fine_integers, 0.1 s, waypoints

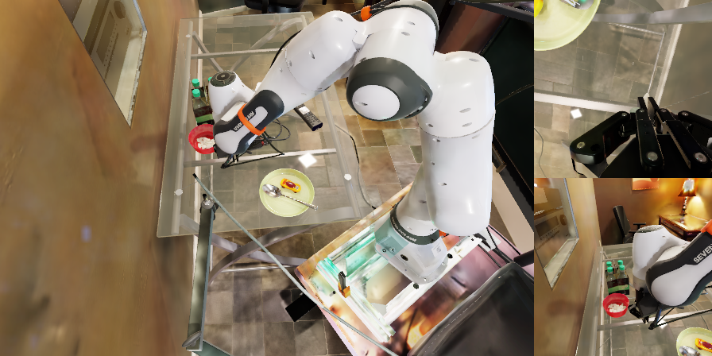R 516 280 53, 0 1 -100, 31 95 1, 9. Camera -49 527 898, 44 -29 -85, -56 -83 0
51618,28022,5324,4899,31029,93,868

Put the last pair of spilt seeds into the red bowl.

51309,27844,6147,5031,31031,62,803
